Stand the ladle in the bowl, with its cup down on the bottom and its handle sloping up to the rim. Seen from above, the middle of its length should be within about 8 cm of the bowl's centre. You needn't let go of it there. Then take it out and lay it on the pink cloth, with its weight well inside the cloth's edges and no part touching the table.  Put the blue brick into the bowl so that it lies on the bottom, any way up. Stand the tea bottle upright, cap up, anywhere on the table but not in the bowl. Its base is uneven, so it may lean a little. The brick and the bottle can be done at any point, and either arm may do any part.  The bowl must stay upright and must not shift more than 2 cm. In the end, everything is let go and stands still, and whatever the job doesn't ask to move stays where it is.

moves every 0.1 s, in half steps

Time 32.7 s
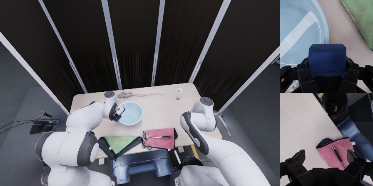C552 R591728347500600500451501413084e583631232 L453754384498600503441502419060e436627285

L656546608492496497490
L634570593492496497490
L611590581492496497490
L578614560492496497490
L554628546494498497490
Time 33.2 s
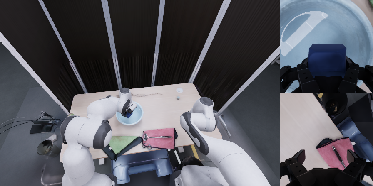C552 R591728347500600500451501413084e583631232 L474766397499600501442500419060e445636303

L533622535
L523612526
L517584521
L514562516
L514538516
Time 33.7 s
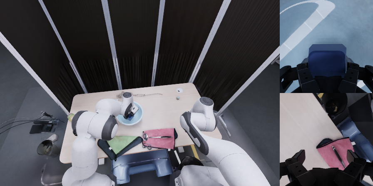C552 R591728347500600500451501413084e583631232 L476783399499600499442499419060e448645314

L512524514
L512514512
L511510510
L511508510
L511508508
L509508507
L509510507
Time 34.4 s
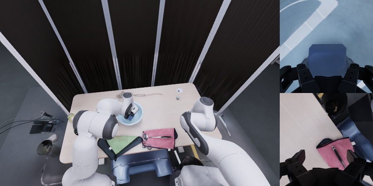C552 R591728347500600500451501413084e583631232 L477784400499600499442499419060e449646315

L509510505
L505508505
L503504505
L499502504
hold
